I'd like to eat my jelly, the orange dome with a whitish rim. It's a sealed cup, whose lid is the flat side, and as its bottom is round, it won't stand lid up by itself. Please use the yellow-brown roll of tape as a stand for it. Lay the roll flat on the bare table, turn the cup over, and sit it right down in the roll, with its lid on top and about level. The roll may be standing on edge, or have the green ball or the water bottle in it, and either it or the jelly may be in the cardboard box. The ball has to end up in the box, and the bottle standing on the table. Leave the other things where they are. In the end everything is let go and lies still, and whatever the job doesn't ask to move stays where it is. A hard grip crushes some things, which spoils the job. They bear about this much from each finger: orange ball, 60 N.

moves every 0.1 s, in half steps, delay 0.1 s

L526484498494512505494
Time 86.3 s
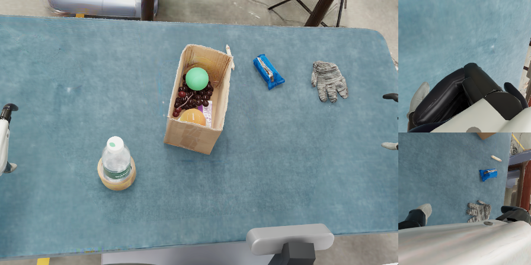C562 R639664348456576548480439577105e667602269 L434671326519585550503449586102e435598248

L552470498489526513494
L564460499487532515491
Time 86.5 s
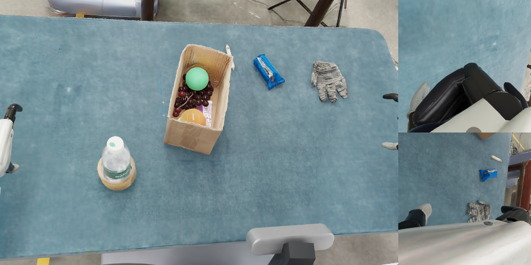C562 R639664348456576548480439577105e667602269 L438669326519587546509452587101e435594249

L562464497485530515494
L562466497485530515492
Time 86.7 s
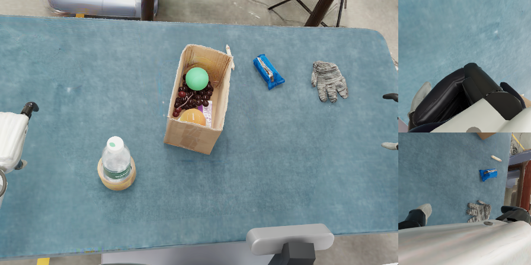C562 R639664348456576548480439577105e667602269 L444665326519590540521457588093e435587251

L562468497485532517495
L562468497485532517493
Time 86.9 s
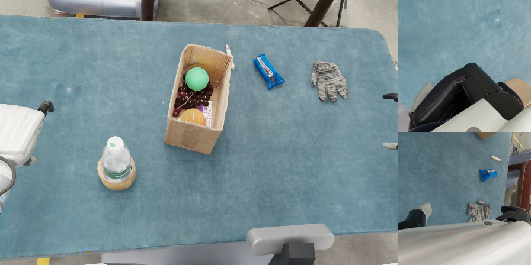C562 R639664348456576548480439577105e667602269 L451662326519593533533463587087e436579254

L562470497485530515500
L562472497485530515500
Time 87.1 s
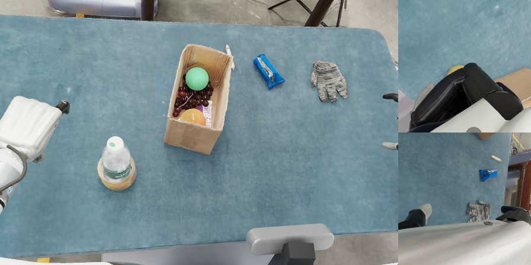C562 R639664348456576548480439577105e667602269 L457659325517595526544470585082e438571256

L562474497487532517500
L562476497487532517500
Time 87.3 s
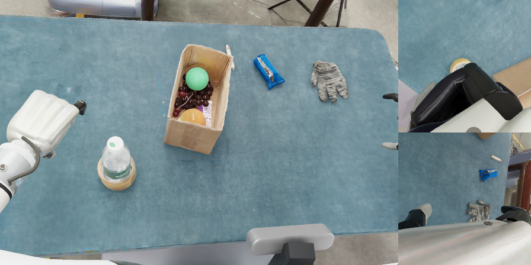C562 R639664348456576548480439577105e667602269 L464656325514597519554476581081e441564258

L563480495485530515500
L536488497491518509500
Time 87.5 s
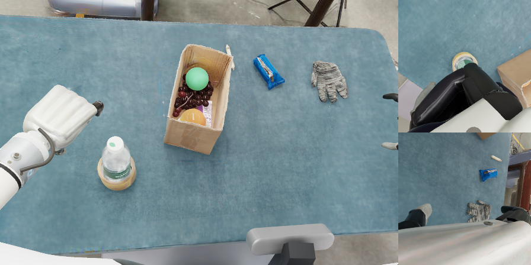C562 R639664348456576548480439577105e667602269 L470654325511599513564484575081e444559260

L530490498493516509500
L536492497491518509500
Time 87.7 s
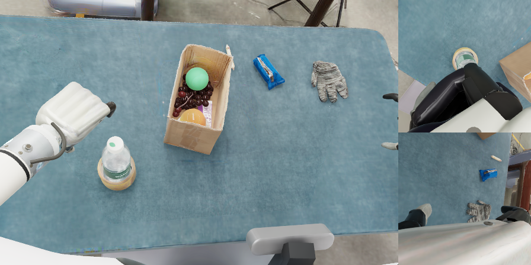C562 R639664348456576548480439577105e667602269 L474653324508599509569488572081e447555260

L540486501493520509500
L524492500495512508500
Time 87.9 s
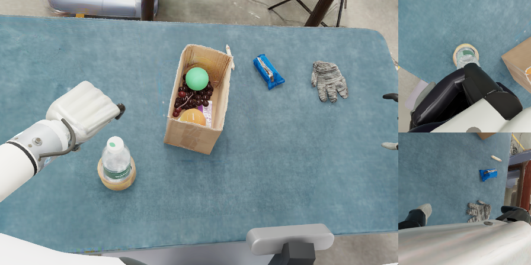C562 R639664348456576548480439577105e667602269 L477652324506600506572491568081e449553261

L516504499498508506500
L514512499496508504500
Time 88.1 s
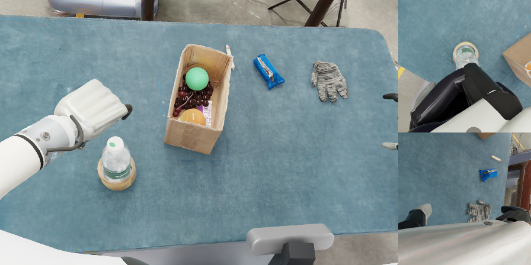C562 R639664348456576548480439577105e667602269 L480651324503600504576495565081e450551261

L516512499496508502500
L514510501498506504500
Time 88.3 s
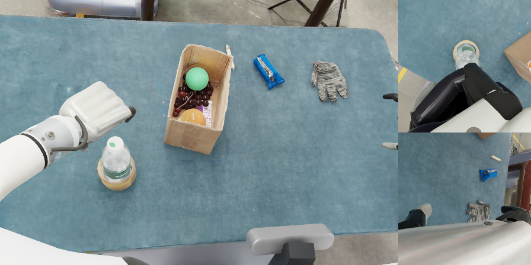C562 R639664348456576548480439577105e667602269 L481652324502600502578497563081e451551262

L512512499498506504500
L514512499
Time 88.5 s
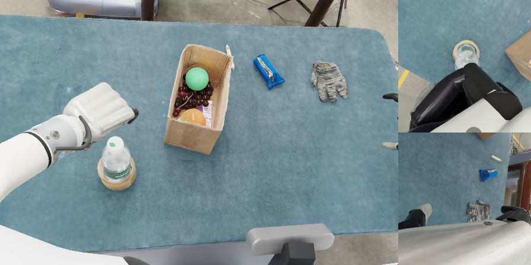C562 R639664348456576548480439577105e667602269 L482653324501600502579498561081e450551263

L512510499498506502500
L508506499
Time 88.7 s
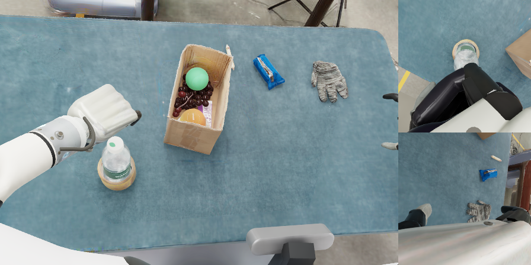C562 R639664348456576548480439577105e667602269 L483655324500600501580499560081e450552263

L504502500
hold
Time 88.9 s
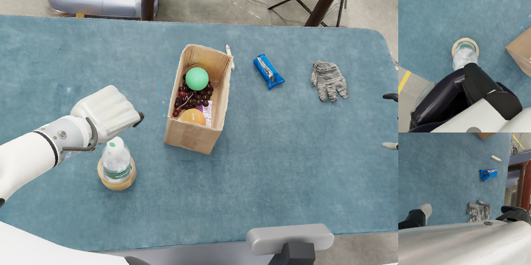C562 R639664348456576548480439577105e667602269 L484655324500600500581500559081e450552264

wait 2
L502514500
L502528500
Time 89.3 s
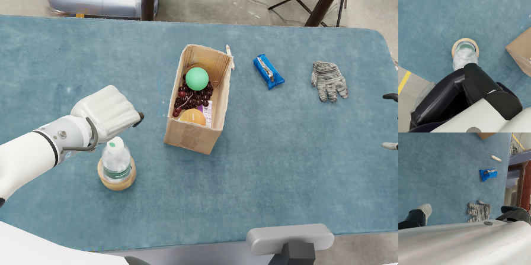C562 R639664348456576548480439577105e667602269 L484655324500600500581500559081e450552264

L500538500
L498542500
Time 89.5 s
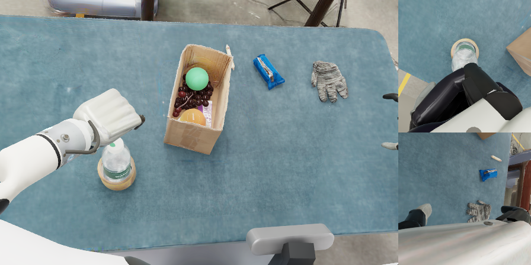C562 R639664348456576548480439577105e667602269 L484659324499600501581500558081e448555266

L500536498
L500530498
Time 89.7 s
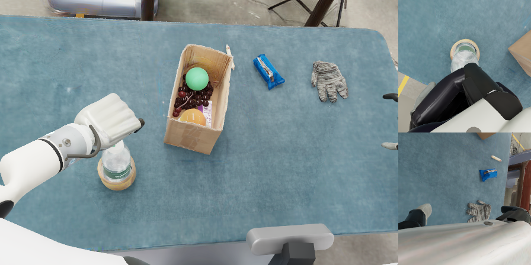C562 R639664348456576548480439577105e667602269 L484663324499600501581500558081e446559267

L500520500
L498516500
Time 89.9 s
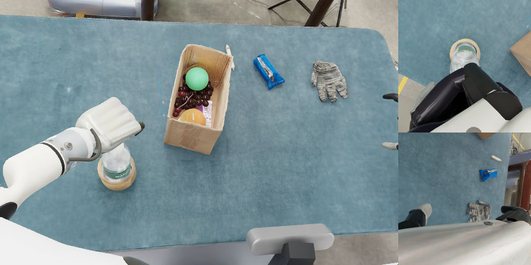C562 R639664348456576548480439577105e667602269 L484665324500600501581500558081e445561268

L498508500500498500460
L498502500500498500460
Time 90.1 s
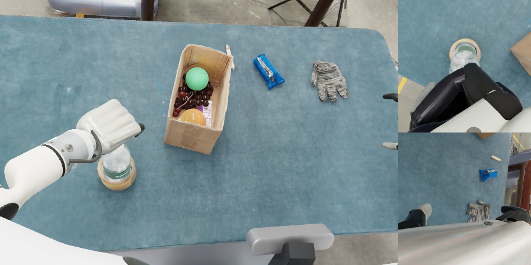C562 R639664348456576548480439577105e667602269 L484667324499600501581500559068e445563268

L500500500498500498460
L502500498498500498468
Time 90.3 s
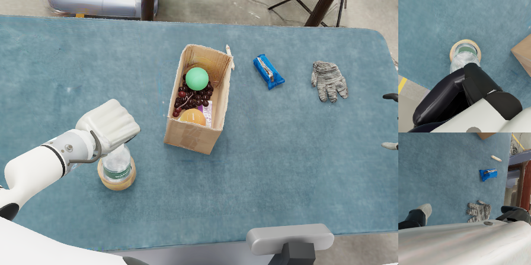C562 R639664348456576548480439577105e667602269 L484667324499600501581500559036e444563268

L500500500500500500476
L500500500500500500476
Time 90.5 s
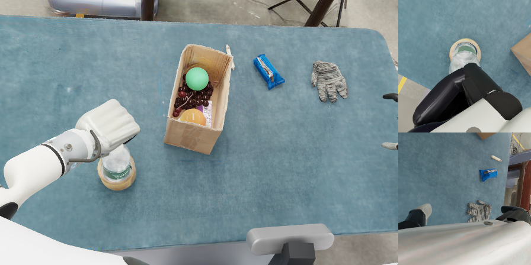C562 R639664348456576548480439577105e667602269 L484667324500600500581500559031e444563268

L500500500500500500476
L500486500
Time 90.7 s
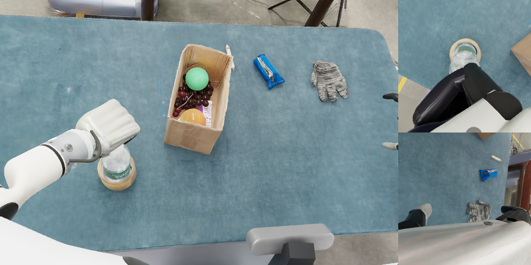C562 R639664348456576548480439577105e667602269 L484667324500600500581500559031e445563268

L500472500
L500452502
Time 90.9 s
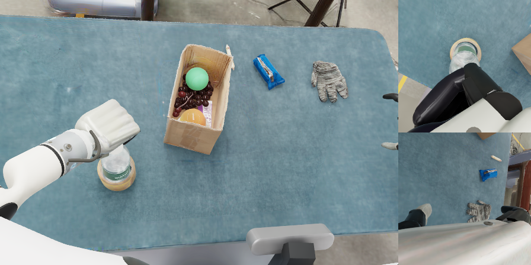C562 R639664348456576548480439577105e667602269 L484666324500600499581500559031e445562268

L502440502
L502436504
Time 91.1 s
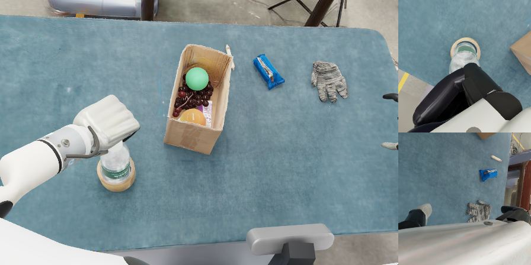C562 R639664348456576548480439577105e667602269 L484661323500600499580501559031e447557266

L502436504
L502460504
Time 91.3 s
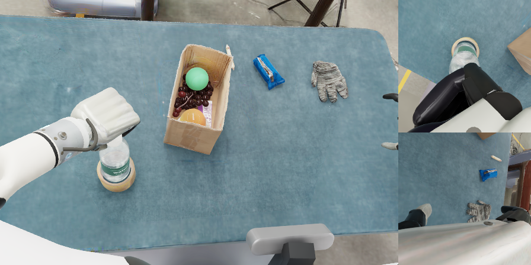C562 R639664348456576548480439577105e667602269 L484655323500600499580501560031e450552264

L502484504
L502496502
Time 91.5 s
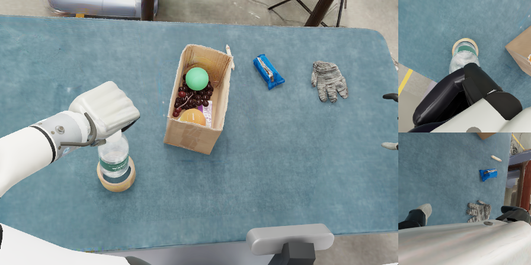C562 R639664348456576548480439577105e667602269 L484652324500600500581501559031e452549262

L502496502
L502496502
L502496502
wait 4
L484490523500490500490
L468480546502480502490
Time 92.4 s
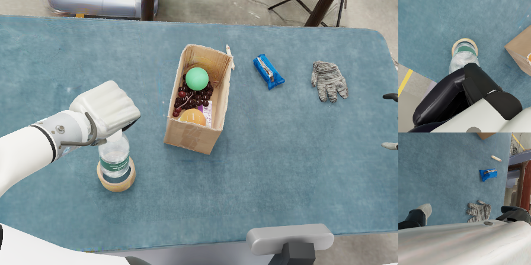C562 R639664348456576548480439577105e667602269 L484651324500600500580500560031e453548262

L455474561502476506490
L469484536500484504490
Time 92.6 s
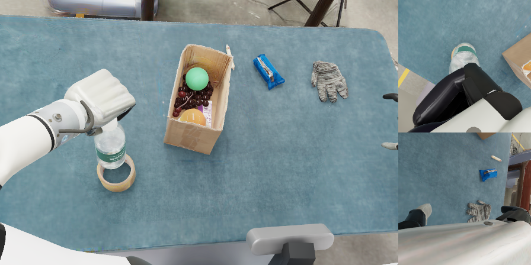C562 R639664348456576548480439577105e667602269 L481649329500600500575500566031e454547262

L471490538502484504490
L464492551500480502490
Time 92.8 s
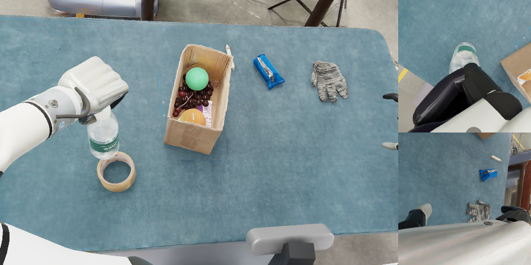C562 R639664348456576548480439577105e667602269 L478647333498600500572501570031e455546262

L459488563500476502490
L475494538500486502490
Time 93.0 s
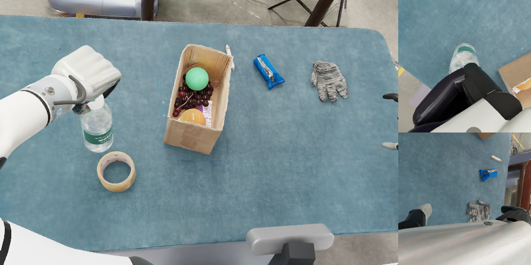C562 R639664348456576548480439577105e667602269 L474646339497600500566501575031e455547263

L477502538500484500490
L468508552500478500490
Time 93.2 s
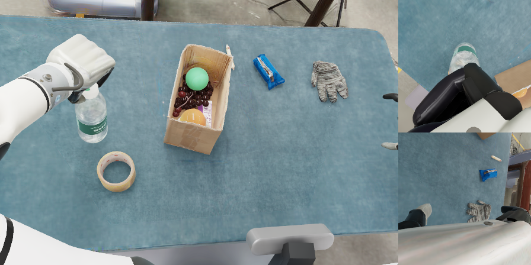C562 R639664348456576548480439577105e667602269 L472645343497600501562502578031e455547264

L461506565500474500490
L479506540500484498490
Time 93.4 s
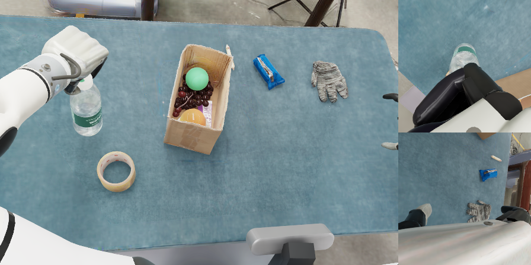C562 R639664348456576548480439577105e667602269 L468646349496600501556502583031e454548267

L481512539500486498490
L472518552500480498490
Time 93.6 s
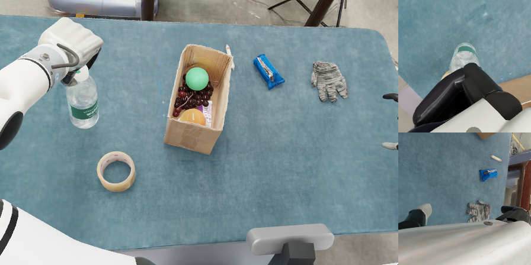C562 R639664348456576548480439577105e667602269 L466646353497600501551501586031e454550270

L467520564500476498490
L483516539498486498490
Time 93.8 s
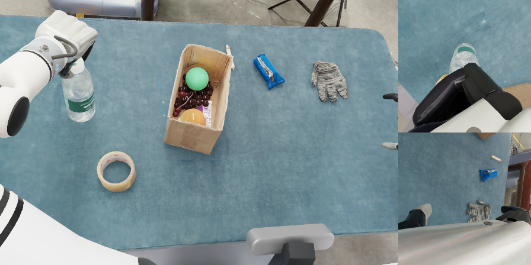C562 R639664348456576548480439577105e667602269 L462648359496600501545500589031e454552273

L485522537498486498490
L474530548498482498490
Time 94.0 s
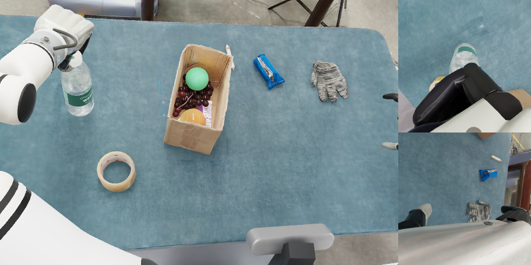C562 R639664348456576548480439577105e667602269 L461649363497600501540500591031e455554277

L471532560500478496490
L483522537500488498490
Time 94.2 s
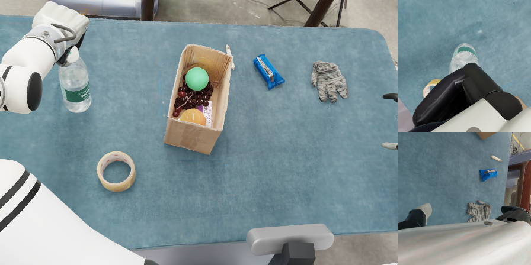C562 R639664348456576548480439577105e667602269 L458652368498600501534500594031e456557282

L490528525498492498490
L488534527498490498490
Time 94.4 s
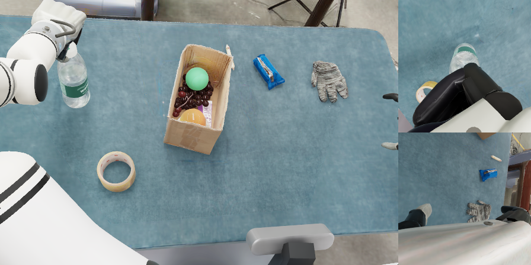C562 R639664348456576548480439577105e667602269 L457655372499600501530500595031e457559286

L488536525498490498490
L490530519500494500490
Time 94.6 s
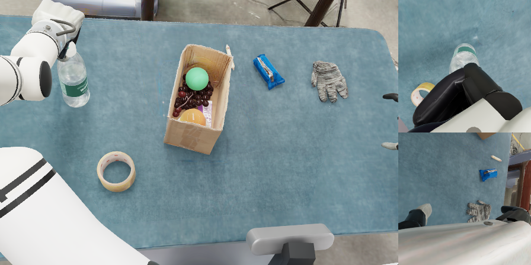C562 R639664348456576548480439577105e667602269 L455657374499600500527500596031e458561288

L491522517500496500490
L495516510
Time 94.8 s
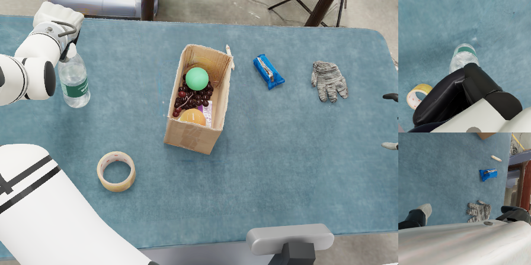C562 R639664348456576548480439577105e667602269 L455660376500600500525500597031e458564291

L498512502
L498514500
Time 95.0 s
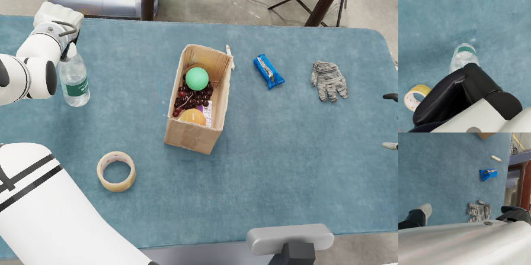C562 R639664348456576548480439577105e667602269 L455662377500600500525500597031e458566292

L494514502
L494516500
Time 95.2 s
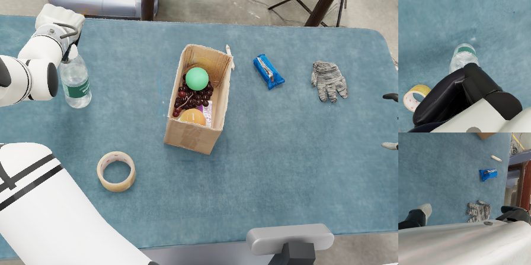C562 R639664348456576548480439577105e667602269 L455663377501600500525500597031e458567292

L496514500
L496512502
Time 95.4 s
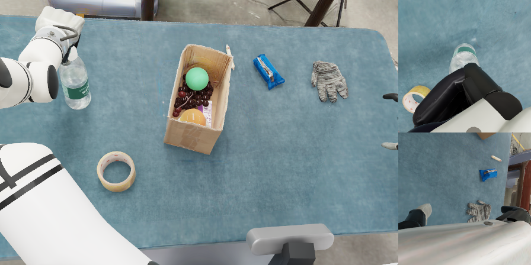C562 R639664348456576548480439577105e667602269 L455665377501600500524500597031e458568293

L494512502
L494508502
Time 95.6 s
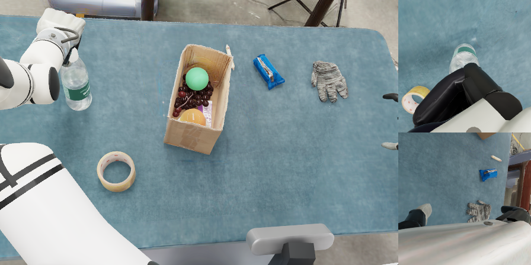C562 R639664348456576548480439577105e667602269 L455666377501600500524500597031e458569293

L496504500
L496500502
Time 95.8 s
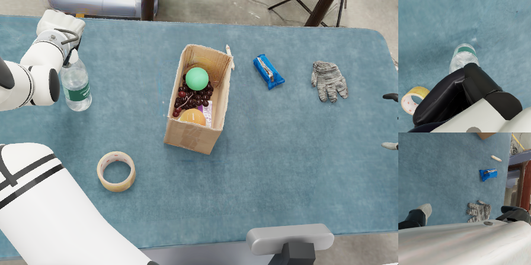C562 R639664348456576548480439577105e667602269 L455667377501600500524500597031e458569293

hold
hold
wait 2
